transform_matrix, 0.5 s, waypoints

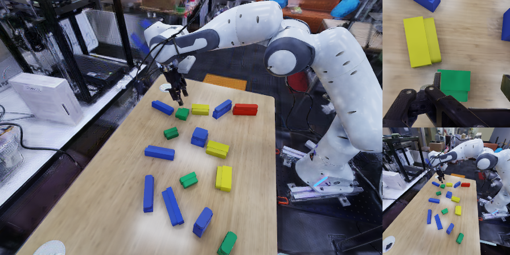R 608 -213 120, -42 10 -90, 10 99 7, 77. Camera 478 506 686, 8 -69 -72, -99 -16 5
matrix: -0.903 0.104 -0.416 0.608 0.066 0.992 0.104 -0.213 0.424 0.067 -0.903 0.120; gripper: 0.077

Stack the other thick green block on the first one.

matrix: -0.892 0.125 -0.435 0.616 0.114 0.992 0.052 -0.226 0.438 -0.003 -0.899 0.094
